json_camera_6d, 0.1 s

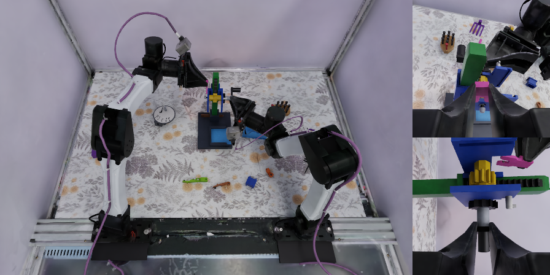R 94 -132 971, -84 -47 28, 1 -53 -85, 16. L -6 -198 930, 100 9 2, -5 71 -70, 16. Camera 958, 0 -51 -86
{"right": {"position": [0.094, -0.132, 0.971], "rotation": [-0.545, 0.710, -0.447, 0.008, -0.529, -0.849], "gripper": 0.016}, "left": {"position": [-0.006, -0.198, 0.930], "rotation": [0.079, -0.701, -0.709, -0.048, 0.708, -0.705], "gripper": 0.016}}

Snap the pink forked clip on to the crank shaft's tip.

{"right": {"position": [0.094, -0.132, 0.971], "rotation": [-0.543, 0.710, -0.448, 0.007, -0.530, -0.848], "gripper": 0.000}, "left": {"position": [-0.006, -0.194, 0.932], "rotation": [0.079, -0.703, -0.706, -0.047, 0.705, -0.707], "gripper": 0.000}}
